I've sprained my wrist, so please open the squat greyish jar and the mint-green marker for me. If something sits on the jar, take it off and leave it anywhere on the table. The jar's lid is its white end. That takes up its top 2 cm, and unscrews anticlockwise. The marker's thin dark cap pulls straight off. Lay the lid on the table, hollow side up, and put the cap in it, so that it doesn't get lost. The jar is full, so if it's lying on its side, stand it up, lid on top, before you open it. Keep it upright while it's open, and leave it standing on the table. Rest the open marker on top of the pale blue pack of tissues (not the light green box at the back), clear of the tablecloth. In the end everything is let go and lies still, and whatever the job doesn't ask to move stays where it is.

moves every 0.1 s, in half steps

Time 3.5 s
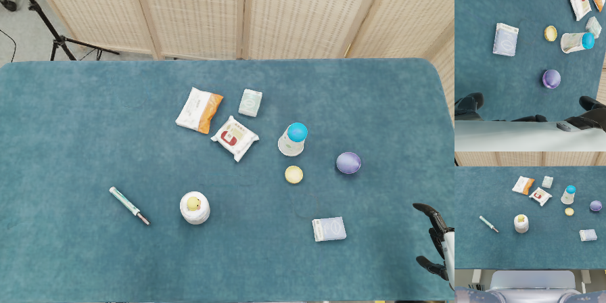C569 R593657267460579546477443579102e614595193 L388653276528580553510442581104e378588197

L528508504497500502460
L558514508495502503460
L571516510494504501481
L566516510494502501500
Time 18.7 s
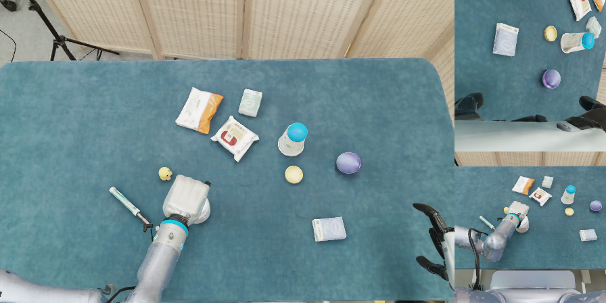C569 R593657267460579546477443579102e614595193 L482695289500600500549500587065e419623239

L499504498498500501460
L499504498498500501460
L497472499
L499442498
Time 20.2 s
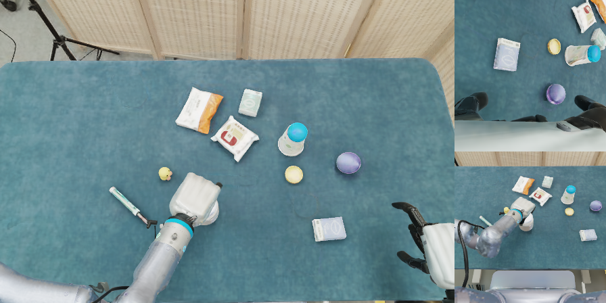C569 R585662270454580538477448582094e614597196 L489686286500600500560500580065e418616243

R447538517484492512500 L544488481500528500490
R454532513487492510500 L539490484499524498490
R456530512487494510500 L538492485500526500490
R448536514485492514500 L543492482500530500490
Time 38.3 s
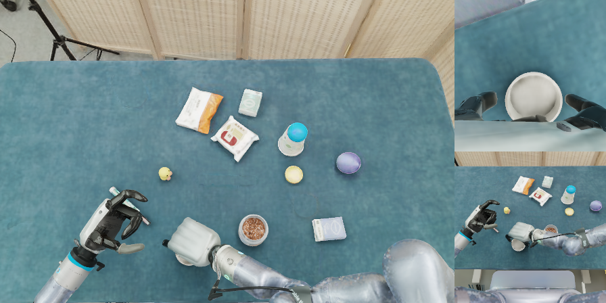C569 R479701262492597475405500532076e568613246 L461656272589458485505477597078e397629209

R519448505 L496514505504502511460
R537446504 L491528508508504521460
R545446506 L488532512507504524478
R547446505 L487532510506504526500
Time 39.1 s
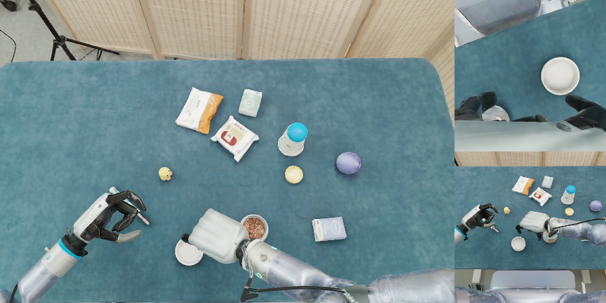C569 R494681262491597475405500532076e582594246 L457668275597490477519472594041e396626214

R539474503 L481550516510508538500
R532480502 L481550516510508538500
R529486502 L483548515510508538500
R526486501 L481546516509506536500
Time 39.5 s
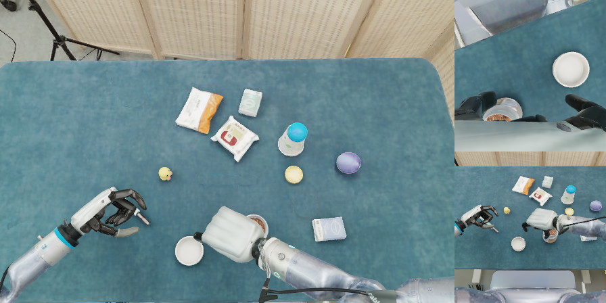C569 R500677262491597475405500533076e588589242 L454677278594518472532472590041e396623218

R524488502 L481544516509506536500
R522488501 L483544515509506539500
R519490501 L485540514509506539500
R516492500 L485538511508508537500
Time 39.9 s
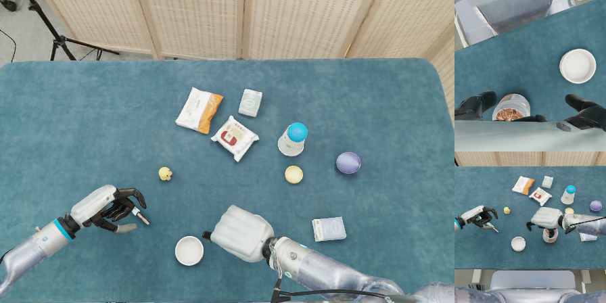C569 R504675262491597475405500533076e592586240 L451686281584544470544476587041e394618221

R513494502 L485534511509508536500
R513494502 L487530510509506536500
R510494501 L487526510509506536500
R510494501 L489524513509506536500
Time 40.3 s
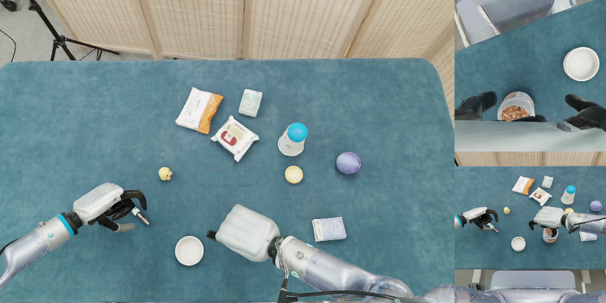C569 R507674263491597475405500533076e594585238 L449693282567567470555483582040e391611223

R504496500 L489520513509504536500
L492516509508504534500
L492506507504502519500
L492506507503502517500
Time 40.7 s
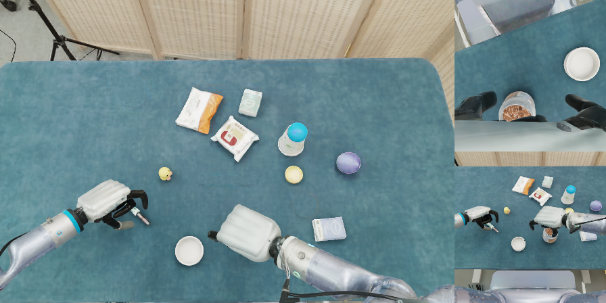C569 R507674263491597475405500533076e594585237 L447696283551581471560490579040e389605223

L492510507506504526500
L497506506506502522500
L494508506505500520500
L489514504506502526500
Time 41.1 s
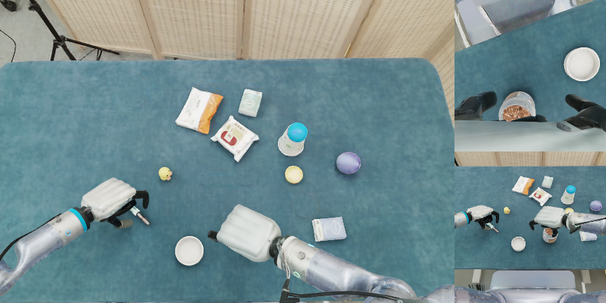C569 R507674262491597475405500533076e594585237 L447698285534590475565497576040e388604222

L493508504503502521500
L497504502501498509500
hold
hold
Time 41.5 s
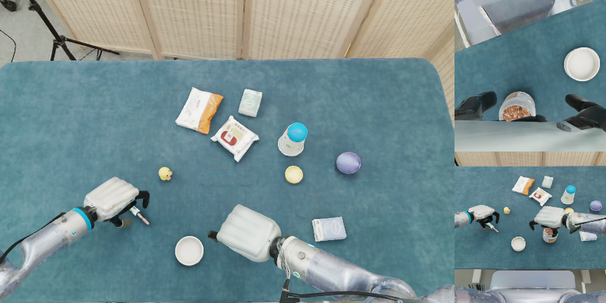C569 R507674262491597475405500533076e594585237 L446699285528593476565500576040e387606219

hold
hold
L502526496
L506552494
L507558489
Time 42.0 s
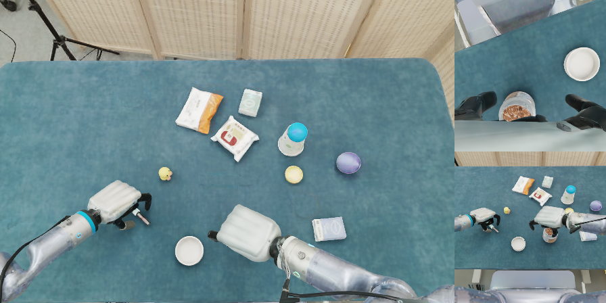C569 R507674262491597475405500533076e594585237 L447706284529593476564500577040e389610219

L509546492
L508526498500502500479
L502514499500502500479
L500500500500500500500
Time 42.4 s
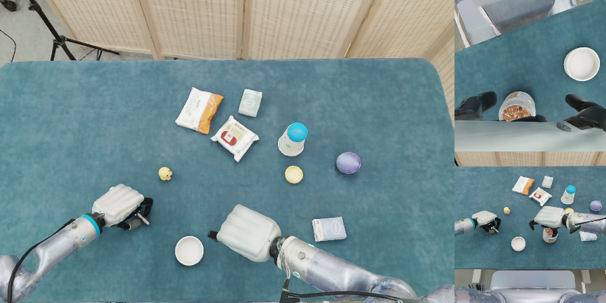C569 R507674263491597475405500533076e594585237 L447710284529593476564500577016e391613220

L500500500500500500509
L500498500500500500508
L497502502
hold
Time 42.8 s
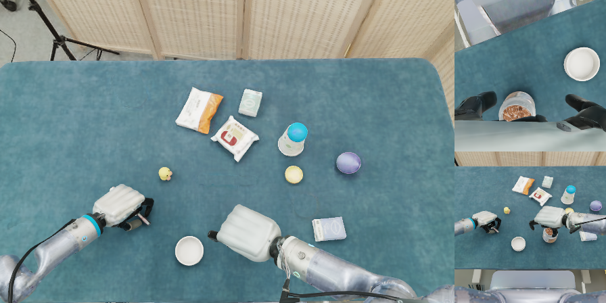C569 R507674262491597475405500533076e594585237 L447710284529593476564500577016e391613220

hold
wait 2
L500500500500500500481
L500500500500500500481
hold
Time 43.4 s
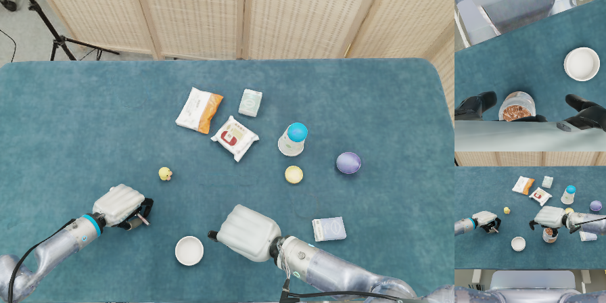C569 R507674263491597475405500533076e594585237 L447710284529593476564500577010e390613220

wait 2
L500480500
L500460500
L498448504
L496450500
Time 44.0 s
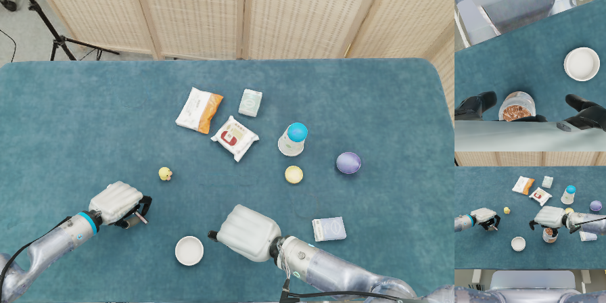C569 R507674263491597475405500533076e594585237 L448702284529593476565500576010e388609219

L496470500
L498490501
hold
hold
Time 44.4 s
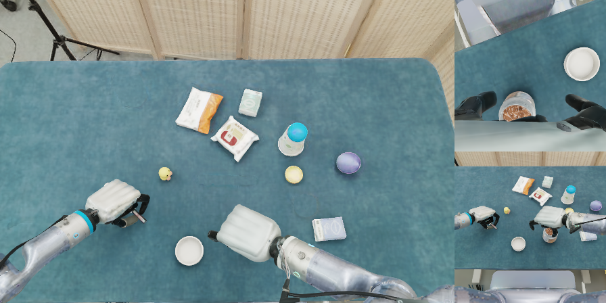C569 R507674263491597475405500533077e594585237 L447700284529593476564500577010e387606219

hold
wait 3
R494496506503502505460 L507480492500516500496
R487492510504506511460 L513460483501530502496
R483492510506506515479 L514448485504540507496
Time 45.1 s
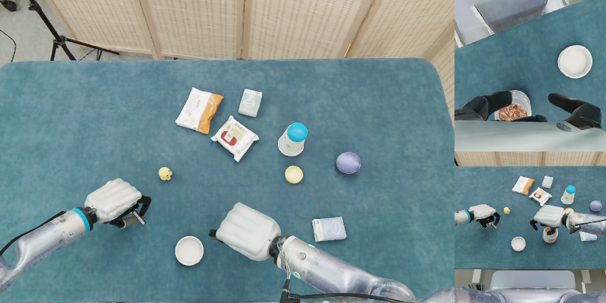C569 R505672264486596478406494535039e595588236 L449695282526593472573500568010e388598224

R483492510506506515500 L517450481503542505496
R484492512505506516500 L515452482503542505496
R482490513505506516500 L513452483503540505496
R484492512506506515500 L513452483503540505496
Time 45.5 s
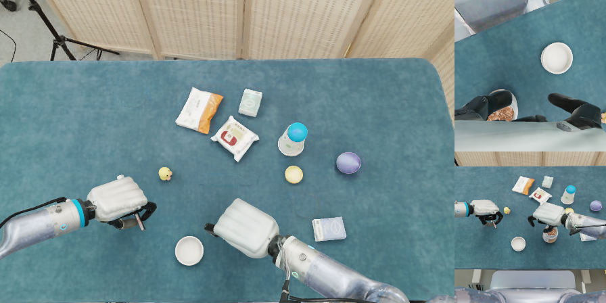C569 R502671266475595482409483538039e598595233 L453684278515593467589502546010e393584234

R481490511506506515500 L515452482503542505496
R483492510506506515500 L515452482503540505496
R481490511506506515500 L515450482502540503496
R483492510506506515500 L514450480502540503496
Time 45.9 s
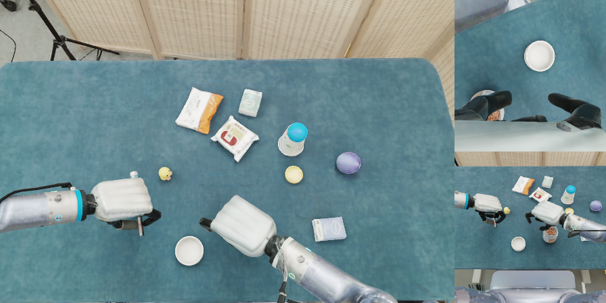C569 R499669268464592488413472541039e598602231 L456674274504594466598503519010e400576239

R481490511506506515500 L514452480503540505496
R484492512506506515500 L517462478500540504496
R481490511506506515500 L519470477500540504496
R483492510506506515500 L524490470502540503496
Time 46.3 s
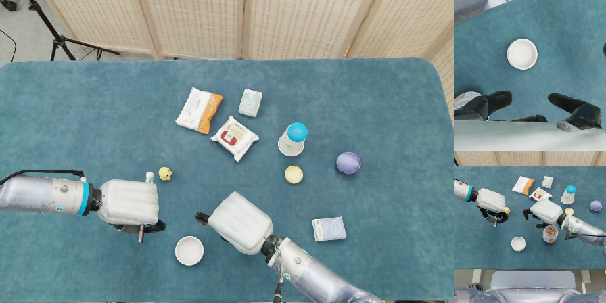C569 R495667271454589493419461544039e597609228 L460667269492594468600506492010e407571243

R483490510505506516500 L528504465502540503496
R484492512506506515500 L527512463500540504496
R483492510506506515500 L527512466500538504496
R482492508506506515500 L523512468500538504496
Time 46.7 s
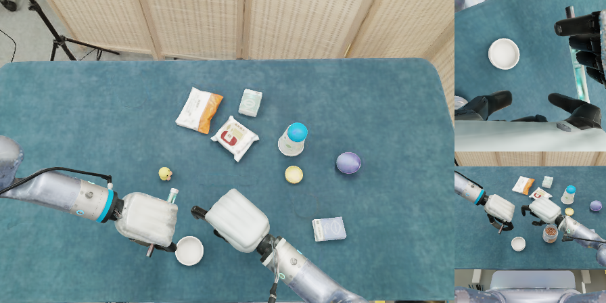C569 R492665273444583499426451545039e594616227 L466669262482594472594508466010e415573248

R483492507506506515500 L522512471500540504496
R483494507506506515500 L520510475500540504496
R483494507506506515500 L520510475500540504496
R477512504503504510500 L510506485502524503496e548500514
